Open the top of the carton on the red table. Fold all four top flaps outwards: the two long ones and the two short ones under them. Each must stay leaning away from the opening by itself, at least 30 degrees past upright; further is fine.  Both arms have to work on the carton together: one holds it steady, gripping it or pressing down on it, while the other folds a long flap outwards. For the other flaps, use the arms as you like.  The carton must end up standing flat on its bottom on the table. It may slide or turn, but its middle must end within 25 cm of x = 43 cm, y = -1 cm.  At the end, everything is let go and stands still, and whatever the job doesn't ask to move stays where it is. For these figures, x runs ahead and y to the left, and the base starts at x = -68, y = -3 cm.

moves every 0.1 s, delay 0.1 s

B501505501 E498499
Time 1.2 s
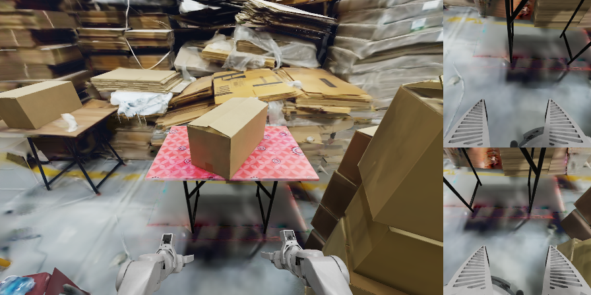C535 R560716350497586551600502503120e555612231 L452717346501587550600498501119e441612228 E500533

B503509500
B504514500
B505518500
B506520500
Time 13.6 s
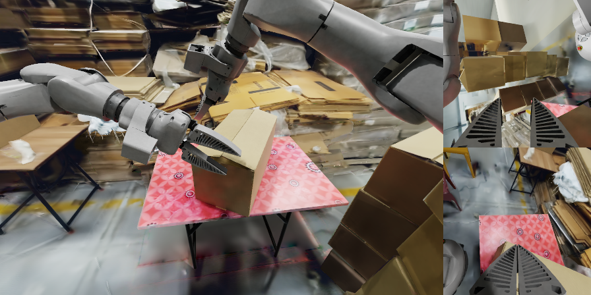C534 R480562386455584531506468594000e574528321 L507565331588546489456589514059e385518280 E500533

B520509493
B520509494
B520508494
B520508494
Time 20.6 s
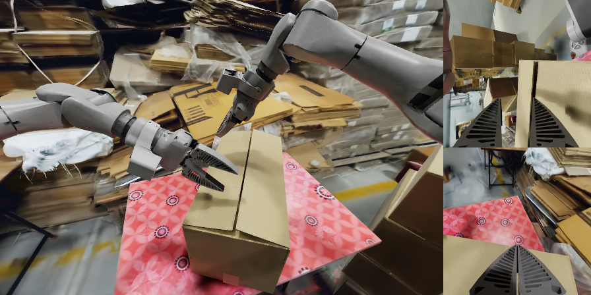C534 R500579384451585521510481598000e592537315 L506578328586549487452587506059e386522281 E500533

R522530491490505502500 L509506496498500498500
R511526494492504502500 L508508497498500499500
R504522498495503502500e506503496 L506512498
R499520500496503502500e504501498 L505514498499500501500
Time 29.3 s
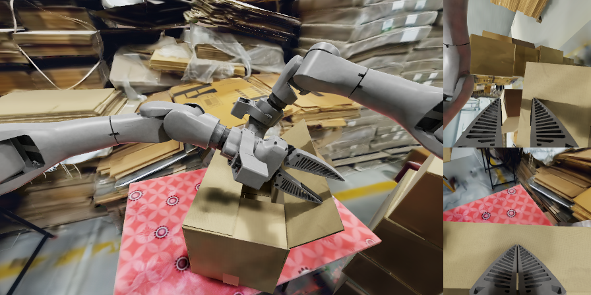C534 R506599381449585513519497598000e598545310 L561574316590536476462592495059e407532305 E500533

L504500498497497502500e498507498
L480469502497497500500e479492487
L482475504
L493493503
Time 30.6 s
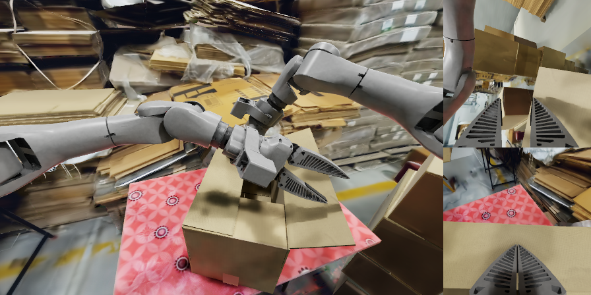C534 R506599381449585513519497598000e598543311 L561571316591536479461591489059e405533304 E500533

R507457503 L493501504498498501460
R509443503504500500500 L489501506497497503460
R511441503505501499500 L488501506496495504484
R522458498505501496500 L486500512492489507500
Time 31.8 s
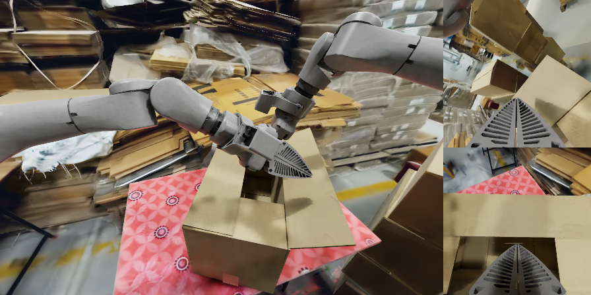C534 R529592371462592510521498598000e610531304 L552572327586552497454574451000e399523298 E500533

R500497502 L500502499
R500497501
R500497501
hold
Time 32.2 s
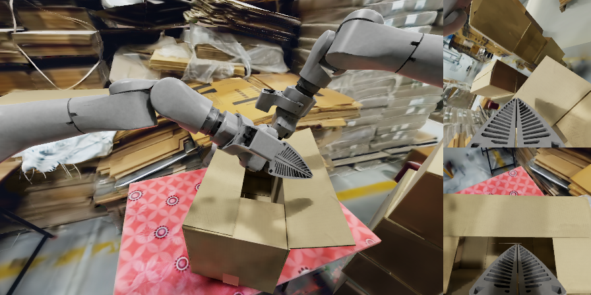C534 R529591372462592511521497598000e611530304 L552572327585552497454574451000e399523298 E500533

hold
hold
R499509498498500501500 L500503502498499502500
R499517497496500502500 L499506504496498503500
R499530497494499503500 L499504507495497504500
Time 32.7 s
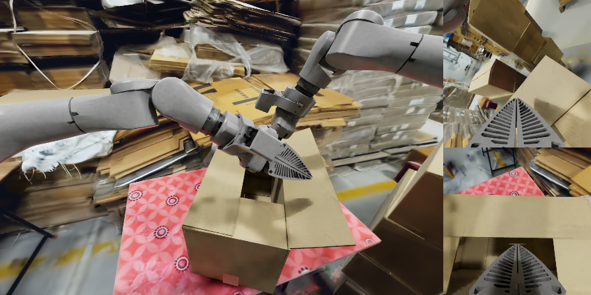C534 R529592371461591510521498598000e611531303 L552574327585553497453572449000e399523299 E500533

R497538498493498505500 L499503508494496504500
R490539499494497509500 L499503510494496505500
R485537499496497512500e503524494 L498503510494496505500
R482533502499497514500e505525490 L497502510494496505500
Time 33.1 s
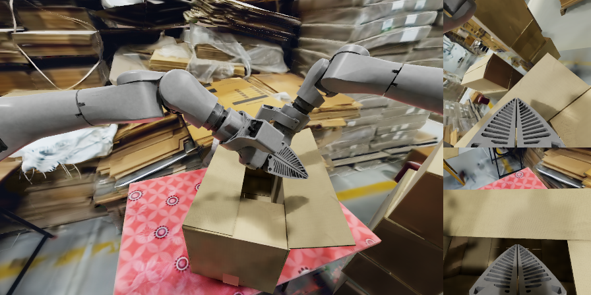C534 R525607371449586501516509598000e611540302 L551576330581559496451562439000e402521301 E500533

R481528505501497516500 L495503509494497505500
R478517504502498520500 L492503509493496505500
R478508503504499524500 L490504509492495506500
R489492501504500522500 L488503508493496506500
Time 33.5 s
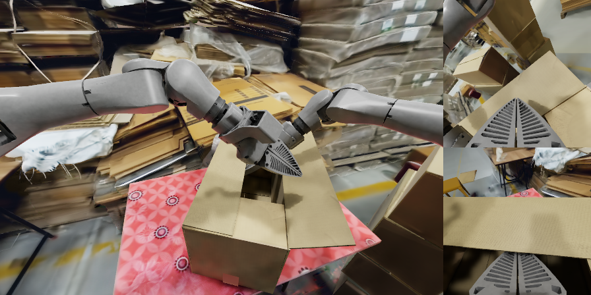C534 R514611373427568502509507599000e614550296 L547577333576565493450551430000e404518302 E500533

R498480499502501518500 L488502506494496505500
R499464500501503517500 L481502506493494506500
R498454499500503517500 L473502506491492507500
R489452501499502512500 L466501509491489508500
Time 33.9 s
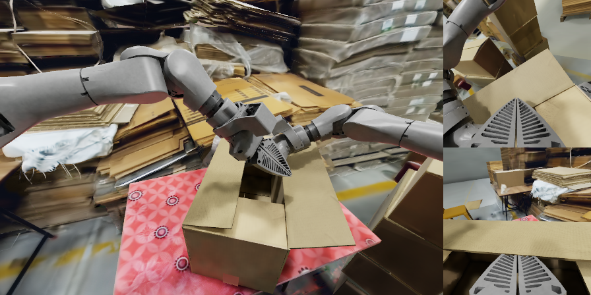C534 R513596373411546506510508599000e618554291 L540579334571570491451539421000e403515301 E500533

R480452502498501508500 L462500510491488508500
R466456506498500505500 L460499507492488508500e485496485
R457463509499500504500e481501523 L458498507493488507500e484496483
R448475510e473507526 L457502504493488508500
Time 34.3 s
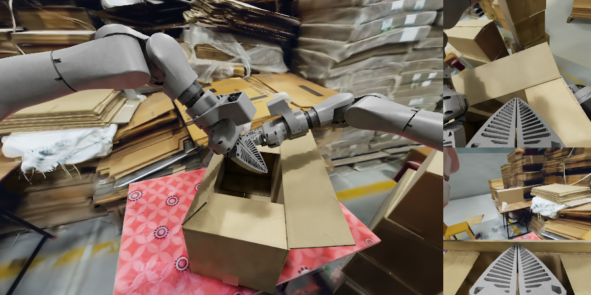C534 R500577376407537506510510599000e614553294 L524579337564577493462523410000e399511296 E500533

R444491508498499502500 L456500506494487508500
R442506509 L457498506494487509500
R442512511 L457499507494488509500
R449528509498501498500 L462498507495489508500
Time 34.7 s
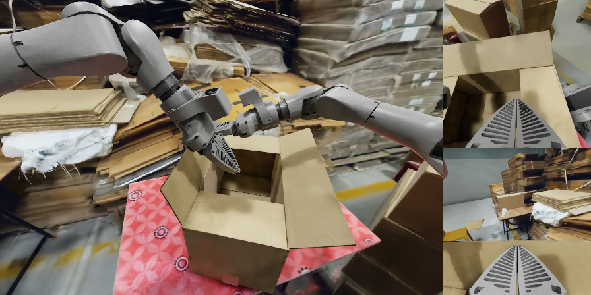C534 R481576379407535505509511599000e604555303 L508579338556583495475512404000e395508290 E500533

R455539508497501497500 L466497510495489508500
R477519503497499498500 L467497513496488508500
R495491498497497500500 L468496515496488508500
R522476493496497500500e506491501 L471495516497488508500
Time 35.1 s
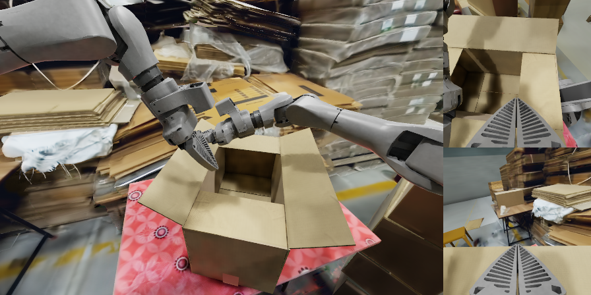C534 R467583381407537502508515599000e595558308 L492579342545589497492500400000e395503288 E500533

R540471488495497500500e517490496 L476494517498488507500e507479498
R551485482493497498500 L479495518499488506500e508478498
R555494480492498497500 L481490523501488505500
R554496476490499497500 L484494525501488503500
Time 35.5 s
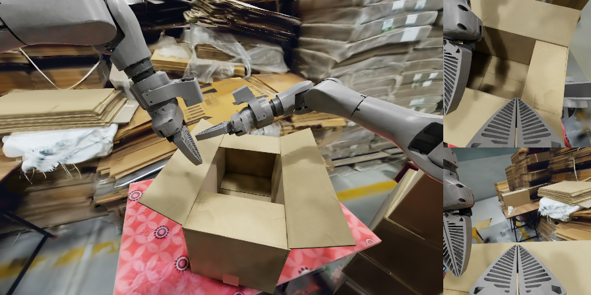C534 R485574373408538494504523597000e601554305 L483578348537593501509497400000e397497288 E500533

R553499472489499497500 L487498529502489501500
R539511464486498495500 L497503539506490496500e500501501
R526523458483498494500 L507507547509490492500e496509502
R510539464484498493500 L511504540510493492500
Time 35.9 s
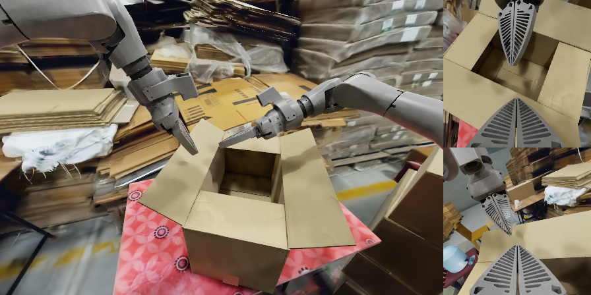C534 R501578359410542484503541591000e610551300 L481578364540591514524505403000e397498289 E500533

R500552473486498493500 L513506529508496493500
R497535485492498495500 L508506513504499496500
R499512495497499498500 L503504502
R500502499
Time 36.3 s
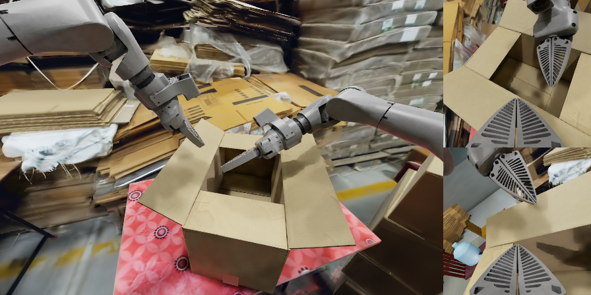C534 R501590353414545478504551586000e610553299 L484580371544587522528510405000e396501289 E500533

R501502499
R501503499
R501503499
R501502500
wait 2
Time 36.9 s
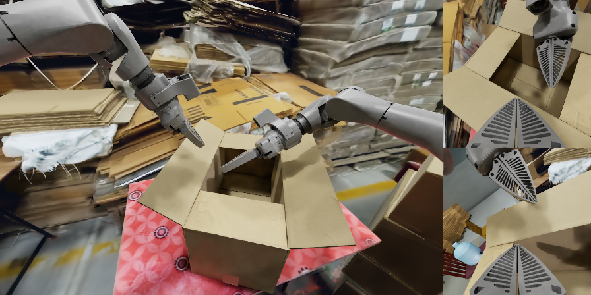C534 R501590353414545477504551586000e609554299 L484580371545587522528510404000e396502289 E500533

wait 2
R499510495497499499500 L502498504501500499500
R498519490495499498500 L503497509503500498500
R497529489493499496500 L504499511504499497500
R497536491493499495500 L505502509504498496500
R497536490493499494500 L506504507503498496500
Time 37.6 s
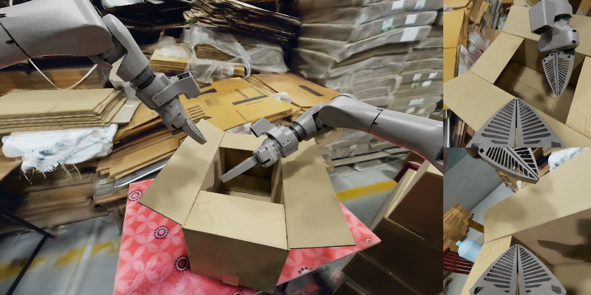C534 R500599349416547473506557582000e607556300 L486579374547584526529514405000e395503288 E500533

R497535488492499494500 L505505508503499497500
R496533486492498493500 L506504509503499497500
R495532484492497493500 L507503508504499497500
R494527482493497494500 L505502507503499497500
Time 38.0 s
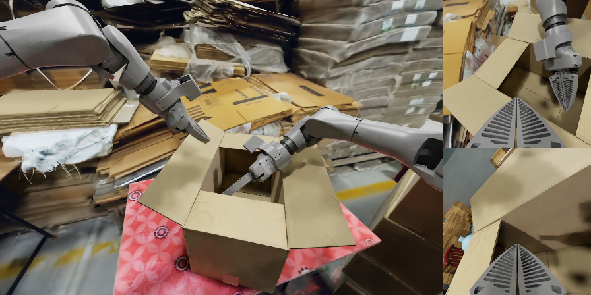C534 R500614344422552465510565575000e602559303 L489580378551580532531517407000e393506288 E500533

R494524482493497494500 L505502506503499497500
R495510482494496495500 L506501508504498497500
R494494482495496496500e494489509 L507502508504498497500
R495478491499497500500e504483505 L505502506502499497500
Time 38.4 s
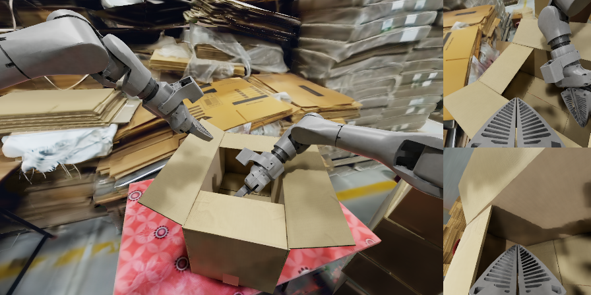C534 R498621334429554455512572568000e598559305 L492580382554575538535522409000e392509287 E500533

R497467500503499503500 L504501504501500498500
R499463502505500504500 L504500504502499498500
R500461501505500504500 L504499505502499498500
R500453498510500508500 L507500505503499497500
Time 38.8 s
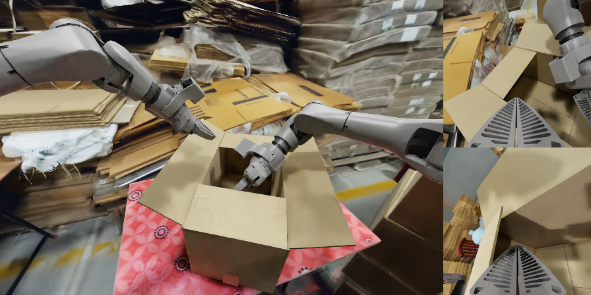C534 R497607333427553456508570571000e603553304 L494580383556572540536523410000e391511286 E500533

R498445494514499511500 L510498508504498496500
R497447483514497512500 L511500506504499496500
R495451474513495511500 L510499505504499496500
R493462462510493509500 L510499505503499497500
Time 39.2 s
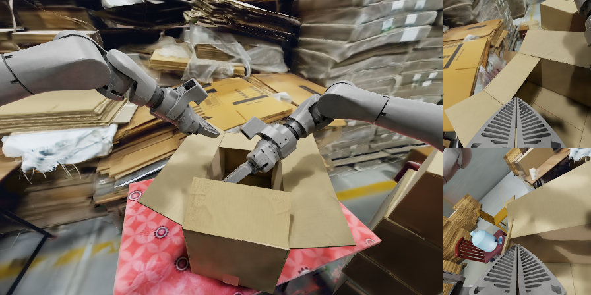C534 R495585326421548462494556583000e612549298 L498578387559566546539526412000e391513287 E500533

R490470454508492508500 L510500506503500498500
R488483448507491506500 L511499506503500499500
R488494445506490504500 L510499506504500499500
R487507445504490502500e502512493 L511498505504500500500
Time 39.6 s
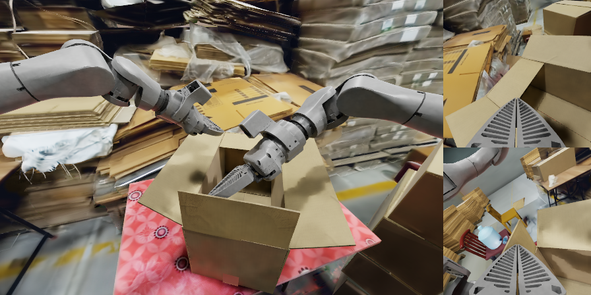C534 R491578305423545456479547586000e618549293 L502578389560562550541530414000e391514288 E500533

R487516447504490501500e498517495 L511498506504500500500
R489533452503492499500 L511498506505500501500
R490540460503494498500 L511498506505500501500
R493500475504495501500 L512497504505499502500
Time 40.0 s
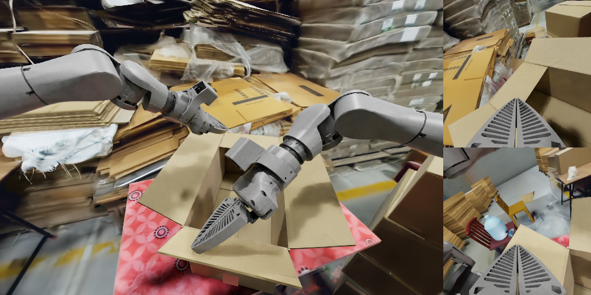C534 R488587289428548450470543585000e618552291 L505577392559560554541535416000e393515290 E500533

R495458487505496504500 L512497504506499503500
R493457478503494505500 L516508499508498506500
R491471462501491504500 L518518496510495509500
R493483466499492502500 L516542490506496510500
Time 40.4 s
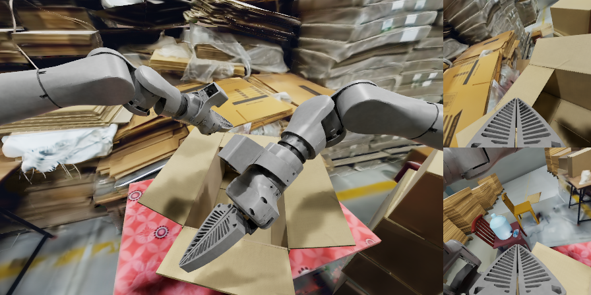C534 R485577278430547446461538584000e617551293 L510576394553556563543547423000e396517294 E500533

R496491477499494501500e489506510 L511557490503498509500e517532522
R497496489e492507506 L505539493501499505500e510525512
R499499494 L503520493
L500504499
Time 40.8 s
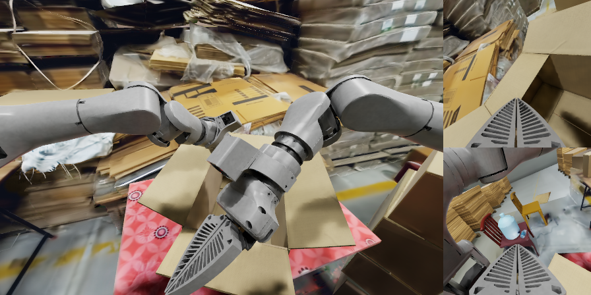C534 R484573270433545441455539580000e614552296 L514591391546557568541554426000e401524300 E500533

L499503499
L499503499
L499503500
hold
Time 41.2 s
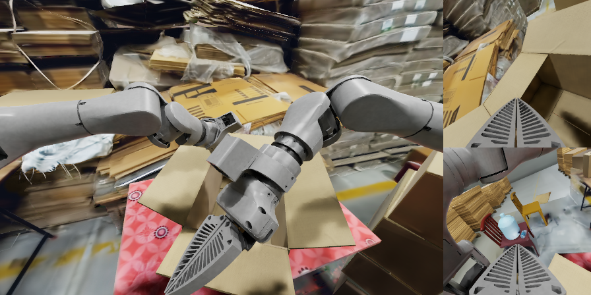C534 R484573270433545441455539580000e614552296 L514591391546558568541554426000e401524300 E500533

hold
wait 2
R500499496500498499500 L500504501500499501500
R500499491499497499500 L500508502500499503500
R500497492 L501522501500498503500
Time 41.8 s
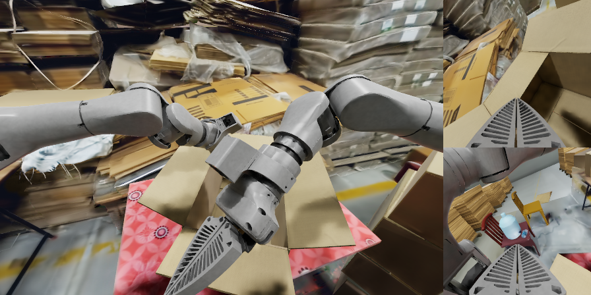C534 R484573269434545439454539579000e613552297 L513593391545558568540555427000e402525301 E500533

R500497494499498500500 L501532503501497503500
R500498495 L501538504502496504500
R501497495499499500500 L502537506503495504500
R501497494498499499500 L505534511504495503500
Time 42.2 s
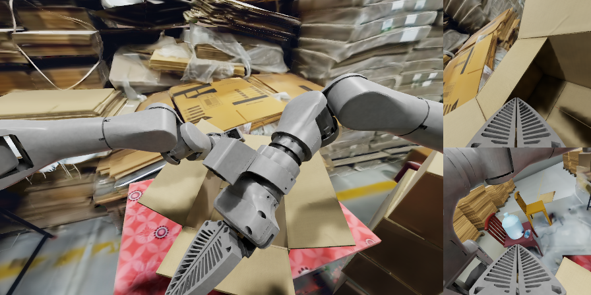C534 R484572266436544437452540578000e612552298 L513605393538558572541559430000e407531305 E500533

R501497494498498499500 L506531516505495502500
R500497496 L508525520507494501500e524532509
R500497496499499499500 L509520521507494501500e525532508
R500498495499499499500 L508504516506495499500
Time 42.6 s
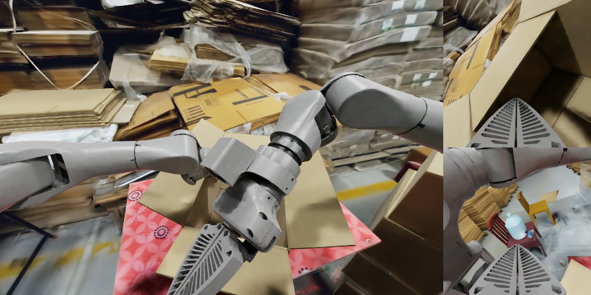C534 R484570263438543434450543575000e611551299 L515616402528551581544568441000e415542310 E500533

R500499496499499500500 L505487514507496497500
R499500497 L502472509506498496500
R499501497 L501467503504500496500
R496503497 L500454505503501494500
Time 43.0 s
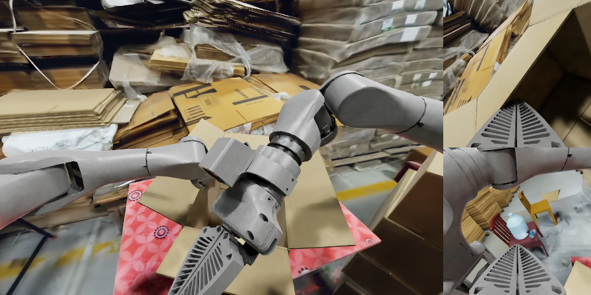C534 R484570262438543434450543575000e611551299 L516610406527545585549570448000e418545310 E500533

R493504498500499501500 L499445509502502493500
R492505499 L501443519502502493500
R492505501501500502500 L503445528501501494500e496484500
R492505503 L506454540501500494500e506487505
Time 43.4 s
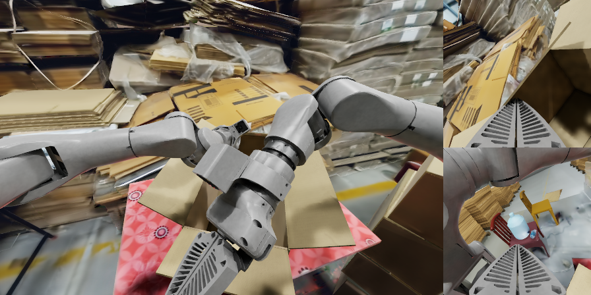C534 R482571261439542433449543574000e609553300 L517586413534540585554566448000e414537310 E500533

R493506502 L508468545500500496500
R493505503501500501500 L511477551500500496500
R493504504 L513482556501500496500
R494504504502501501500 L514498555501499496500
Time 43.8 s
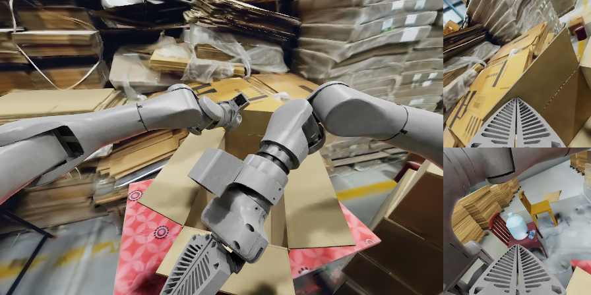C534 R480573261439542433448542574000e608555301 L520579433536539585557563447000e422533314 E500533

R495504503 L515507554502498497500e540508513
R496503502 L514524546501498498500e543516511
R496502502 L514540537499498498500
R496502503 L511512522499500498500
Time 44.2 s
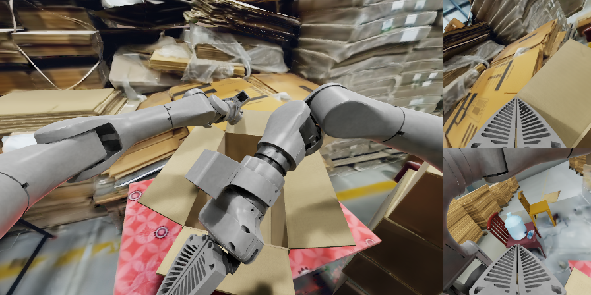C534 R479574262438543434448540575000e607555301 L523587453533536587561562451000e435534318 E500533

R496502503501500500500 L509475510500502498500
R497502502 L504469506
R498502502 L500486504
R499502503 L499498501
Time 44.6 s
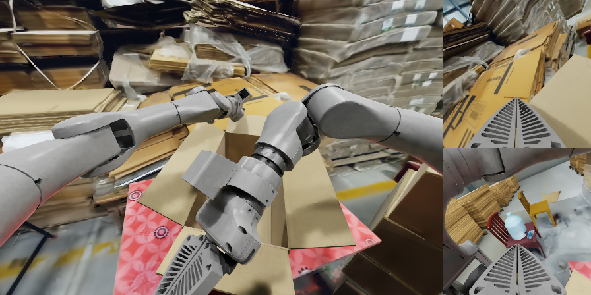C534 R478574262438543434448540575000e606555302 L526581455536536586560562450000e440533319 E500533

R499501503
R499501503 L501498500
R499501502 L501498500
L500498500
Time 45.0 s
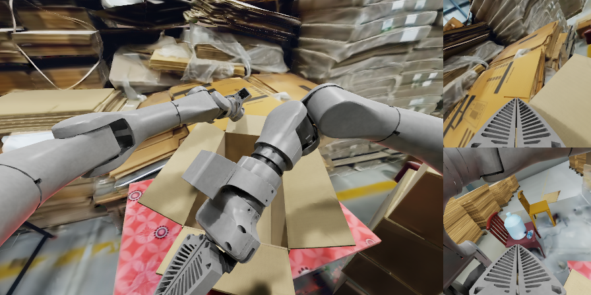C534 R478575262438543434448540576000e606555302 L525581455536536586561561449000e439533319 E500533

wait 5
R508495502501499499500 L490490493508502508500
R516491503501498497500 L480480486515503515500
R521488504501498495500 L474478478518504518500
R522487504501498495500 L473477474519504518500
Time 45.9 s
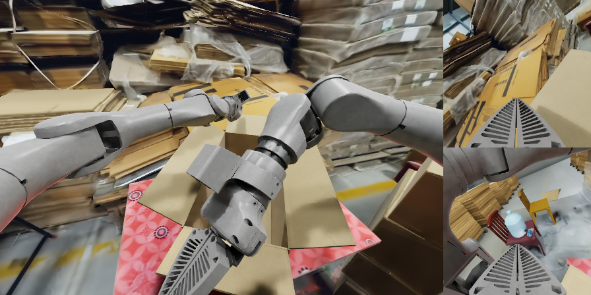C534 R482572263441546434448541575000e607551302 L520574450534526590546579460000e430532317 E500533

R522487503501498495540 L470479470518503519540
R522486503501498494540 L468480468518503519540
R523485502501499494540 L466479466518503518540e462495482
R523484501501499494540 L464480465518502518540e463495480
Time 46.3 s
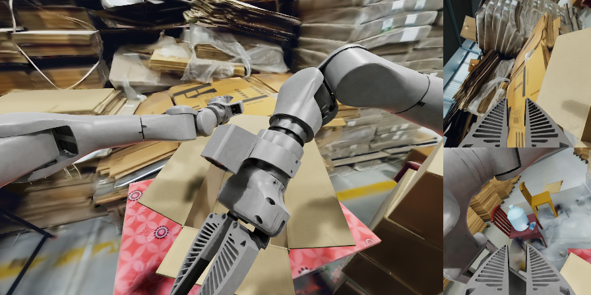C534 R491567265446552434449543575046e609543303 L509566436534510593520596482044e416529311 E500533

R524484499501500494540 L463484463517501519540
R524484499501501494537 L463482462517501518539
R524486497502501494521 L463478461516501517524
R523486495502501495508 L463481460515500516510
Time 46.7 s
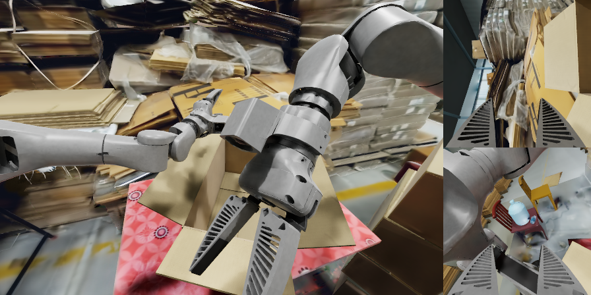C534 R500561265450557435454545576098e613535301 L496560419536498593493600505097e403526302 E500533

R524487493502502494500 L462481461515499515500
R526489492502502493500e517471484 L462483461514498514500
R530493490503503492500e519470478 L460485463514497514500
R533494489505504492500 L458487464514497513500e473507462
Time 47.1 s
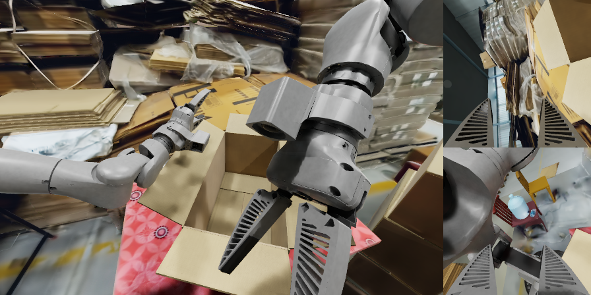C534 R510557262453563439460547579099e618526296 L482556402537487592471592525098e392525290 E500533

R537498486504504490500 L460492463514498512500e473512458
R538501484503505489500 L461504459512498512500
R523501490502503493500 L477501477507498507500
R508500496 L489498496502498501500
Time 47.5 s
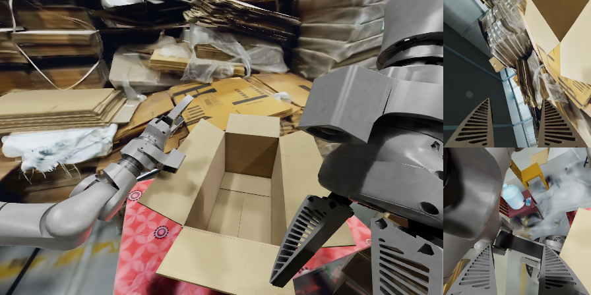C534 R522557258458572445470547583099e624520289 L469554387538477590457581539098e384528277 E500533

R502500498
R502500498
R502500498
R502500498
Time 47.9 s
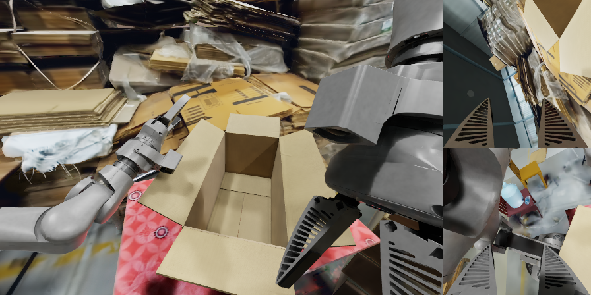C534 R523556258458572445470547583099e624519288 L469553388538477590457581539098e384528276 E500533

R501500498
hold
hold
hold
